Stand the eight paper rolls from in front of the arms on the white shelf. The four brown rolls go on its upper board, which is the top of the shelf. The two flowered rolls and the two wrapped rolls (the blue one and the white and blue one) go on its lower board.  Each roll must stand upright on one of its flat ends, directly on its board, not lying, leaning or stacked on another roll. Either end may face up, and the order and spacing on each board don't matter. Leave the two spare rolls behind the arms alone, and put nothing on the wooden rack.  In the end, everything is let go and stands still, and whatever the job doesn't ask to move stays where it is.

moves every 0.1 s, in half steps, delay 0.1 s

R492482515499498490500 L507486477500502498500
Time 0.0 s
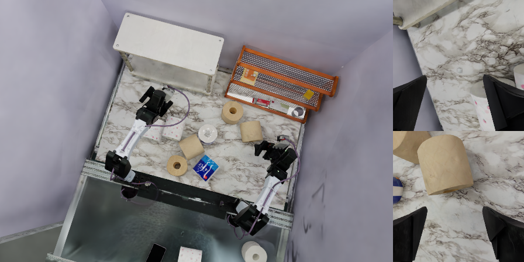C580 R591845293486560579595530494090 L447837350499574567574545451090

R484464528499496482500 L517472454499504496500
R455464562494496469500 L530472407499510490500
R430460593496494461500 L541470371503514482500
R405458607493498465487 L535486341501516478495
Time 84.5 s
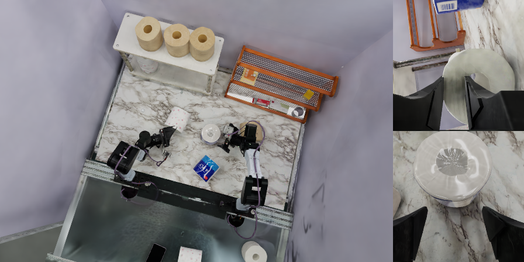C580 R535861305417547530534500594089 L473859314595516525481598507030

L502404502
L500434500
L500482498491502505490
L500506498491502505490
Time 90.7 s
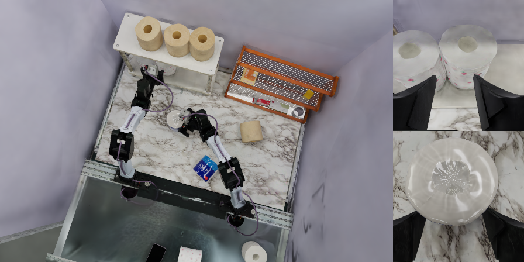C580 R480864326417548530535500594090 L450832393526515595596504473059

R500496500 L502494500
R500496498 L502494500
R498498498 L502494500
L502494500
L500494500
L500494500
L500494500
L500494500
L500494500
R515494492 L504486513510500497500
R530490486 L508476525521500495500
R555472472490506497500 L511474536527500492506
R577456455481512493500 L514480542531500492506
R613436432468532487500 L511484534525500494508
R639432409456546481500 L508472525521500495500
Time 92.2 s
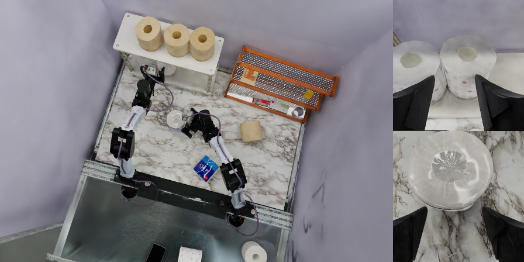C580 R486861325418549531537502593090 L450831396526506596596504474065

R656448389447560478500 L508462517517500494500
R664466385443568475500 L506464513515500496500
R667484379441574473500 L506470513513500496500
R668494373441578473500 L506472513510500497500
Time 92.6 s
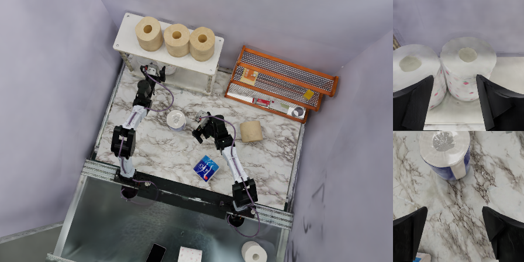C580 R505845315430557543559512580090 L451830397526502596596504474068

R665492370447582474493 L506476513510500497500
R665486368451584475493 L506478511508500497500
R663480370457588476490 L504482511507500497500
R662476372461590476495 L503494508
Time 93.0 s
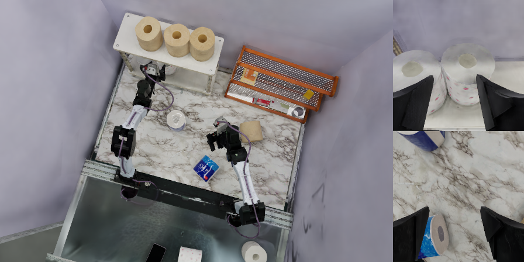C580 R527836302452569555584517552083 L451827398526498596596504474068

R660480372465594477492 L501506504
R660480372467596477495 L500512502
R658476372473600478492 L500510500
R658468374479604479495 L498504500
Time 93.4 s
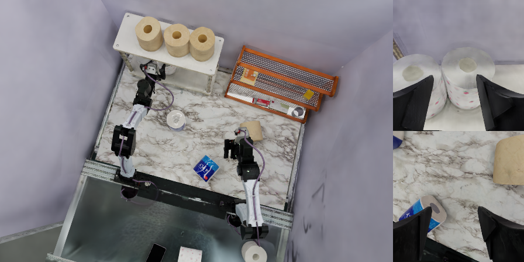C580 R548827288482576562598513512075 L451827399526497596596504474068

R656462375487604478494
R654460375491604478500
R646464374491598480500
R640468373490594482500
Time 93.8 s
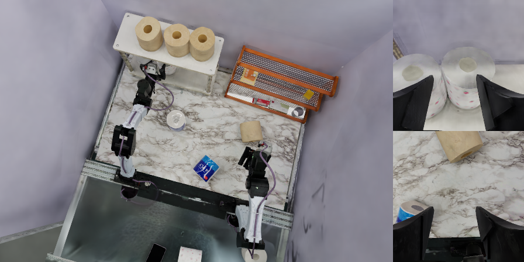C580 R570819274518576563594507466069 L451827399526497596596504474068

R631470376492580487500
R625470377492568489500
R612470383491550491500
R596470395493530491500
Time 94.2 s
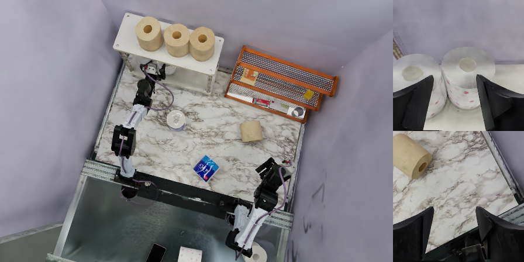C580 R592811258547572551570504429069 L451827399526497596596504474068

R576478408493520493500
R563484414493518495500
R532492446492506497500
R510500473492498501500
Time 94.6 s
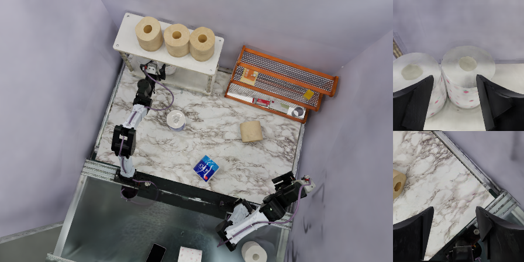C580 R607806243560569540554502416069 L451827399526498597596504474068

R495510493492492503500
R492514497491494505500
R495516493491498505500
R495516493493498505500
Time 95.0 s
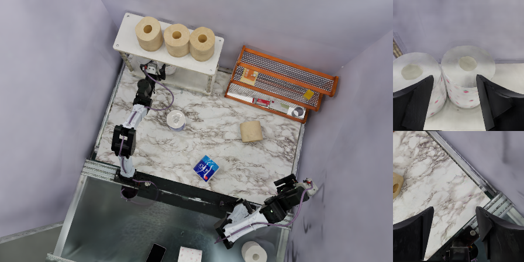C580 R608804242561568541556501417069 L451827399526498597597504474068

R495514493493500505500
R495514493493500505500
R497512495495502505500
R499510496
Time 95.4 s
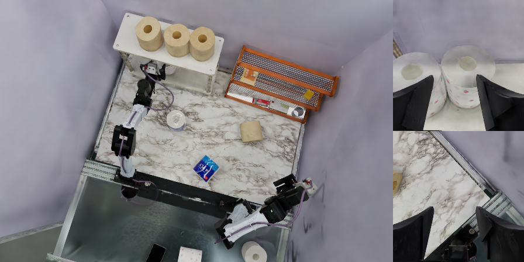C580 R608805242559570540557500418069 L451827399526498597597504474068

R500506498
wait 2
L494496469498496498500
L487494439493492495500
L488508389476474482500
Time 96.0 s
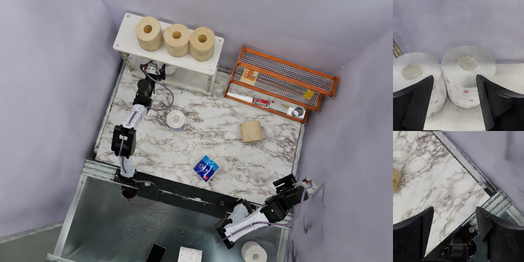C580 R607806242559571540557500418069 L451828398525499597597503475068

L493510353464458472500
L518518333452446467500
L532540325444438468500
L526572324437432477508
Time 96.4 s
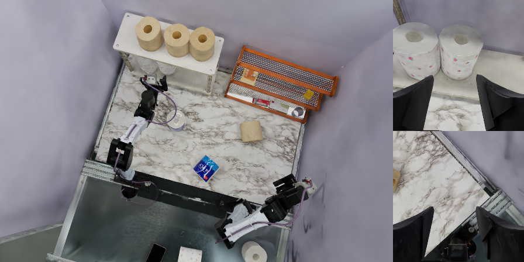C580 R607806241559571539556499417069 L454825378512510599599489489068

L512604320429426490508
L493614315430426506511
L481596315437426517506
L473556322457430528509
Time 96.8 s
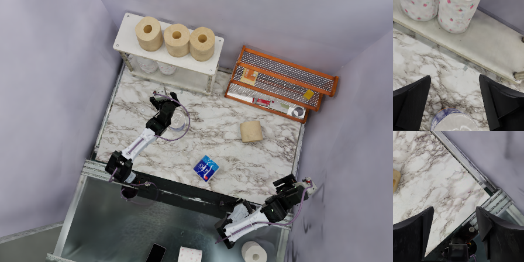C580 R607806241559571539556500417069 L465834354490539591596481519079

L471536328470436538506
L489534339487450545507
L508534348501464549500
L535548370516482541500
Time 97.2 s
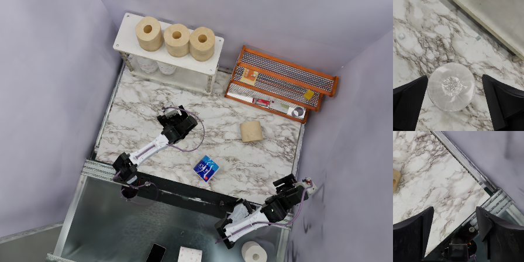C580 R607806241559571539556500417069 L473837331468550581591491541088

L554558397528498532500
L530576448526504526500
L512586490523508520500
L473574516515502520500
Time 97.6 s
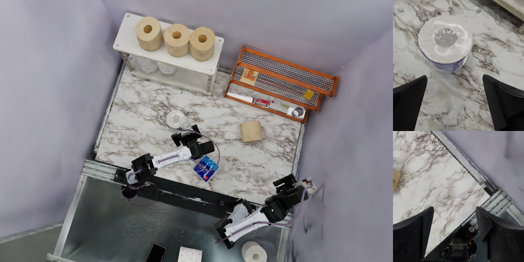C580 R607806241559571539556500417069 L487848314465541584592497540089

L448566523509500524500
L455540520507500523500
L461524515505500523500
L473510508505502523500
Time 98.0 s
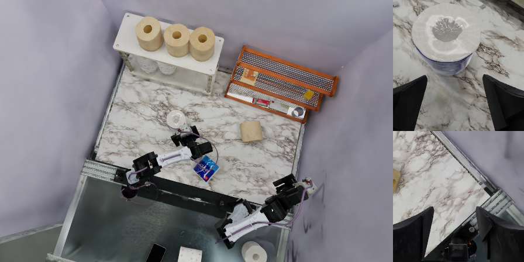C580 R607806241559571539556500417069 L484857315464538585591496541089

L473506504503502523500
L471506502503502523500
L471506502502502525500
L471508502501502522500
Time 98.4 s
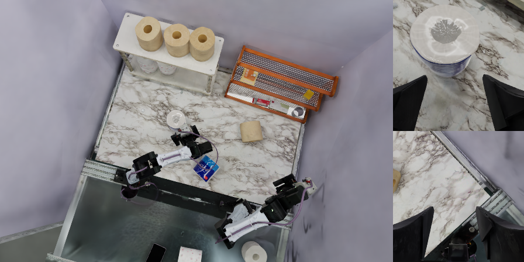C580 R607806241559571539556500417069 L484857316464537586591496540089

L476508500499500518500
L480506499498500512500
L490500499499500506500
L496498497
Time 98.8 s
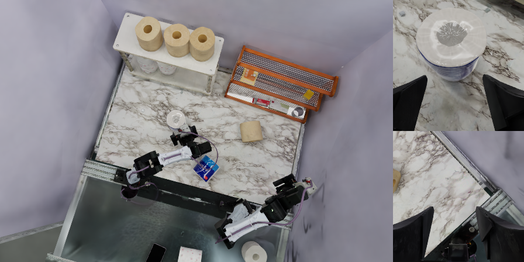C580 R607806241559571539556500417069 L481858316461533586592504540089

hold
hold
hold
hold
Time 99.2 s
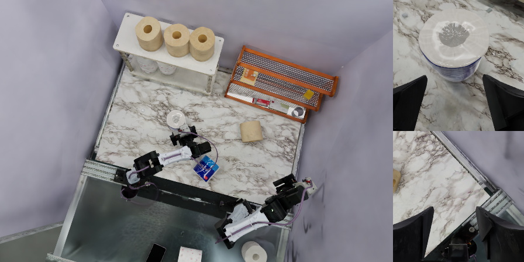C580 R607806242559571539556500417069 L481858316461533586592506540089

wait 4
L496504514
L488508527
L482514540
L479510549
L472498556503512492500
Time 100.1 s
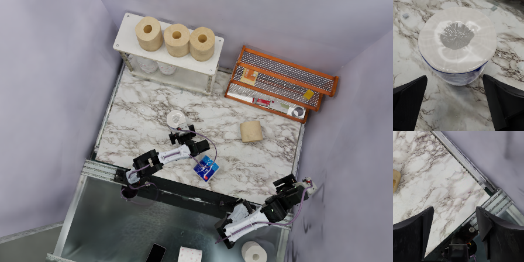C580 R607806242559571539556500417069 L477862319459533585591509540089

L463490557503524490500
L447484569503536490500
L457478585504542486500
L473478601504550484500
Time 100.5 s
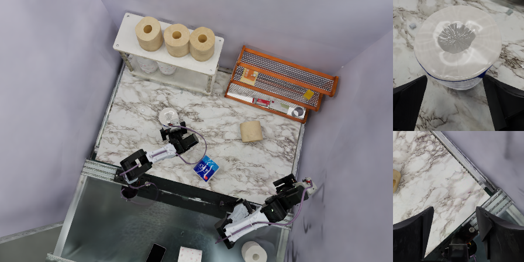C580 R607806242559571539556500417069 L465863325463534587593512535089

L476478610506558485500
L479472616508562487500
L489466620510566487500
L507462620512570488500
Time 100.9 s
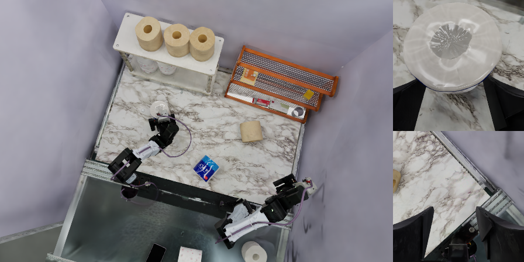C580 R607806242559571539556500417069 L451866338477539589597511520089

L515460617514572488500
L525464617514570488500
L534466616514568488500
L549462608516562488500
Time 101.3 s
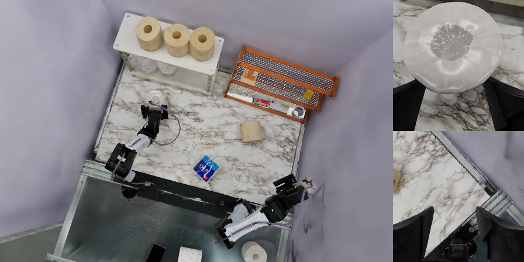C580 R607806242559571539556500417069 L444866352497541591600509499089

L555458595518558488500
L559456577518546488500
L561456570518536488500
L555454565518526490500
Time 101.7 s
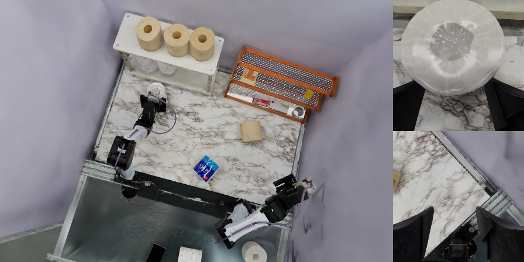C580 R607806242559571539556500417069 L445866363514542590598507482089

L548456560518520490500
L539458550515516492500
L534460541516514490500
L531460535516514490500
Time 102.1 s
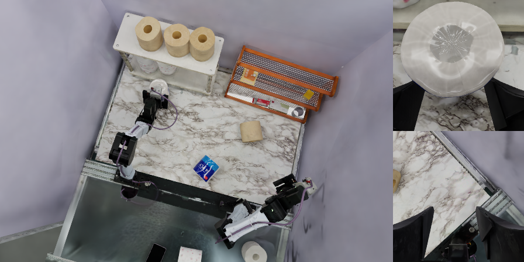C580 R607806242559571539556500417069 L448866368517542589597507478089

L530458531518514490500
L530458531518514490500
L530458531518514490500
L530458531518514490500
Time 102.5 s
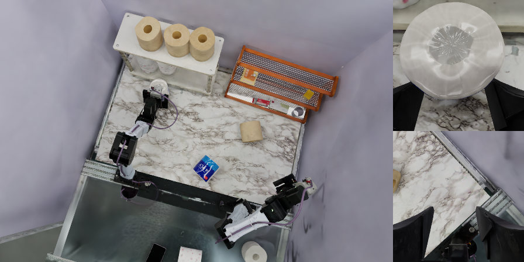C580 R607806242559571539556500417069 L448866368517542589597507478089

L530458529518512490500
L531456525516512490500
L529456520516510490500
L523458520516508490500
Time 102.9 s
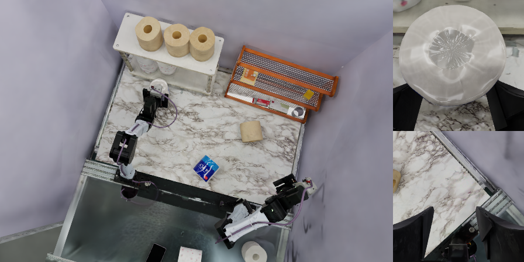C580 R607806242559571539556500417069 L448867370519542589597506476089

L522458517516506490500
L522460517515506492500
L520460517515506492500
L518460517515504492500
